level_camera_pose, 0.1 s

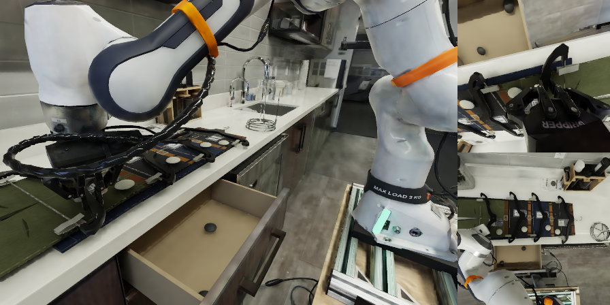R -274 274 387, -12 99 11, -70 -1 -72, 23. Camera 523, 1 37 93, 100 -3 0
R432568347488599511430499428023

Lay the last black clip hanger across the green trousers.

R430570348488599512430500429004
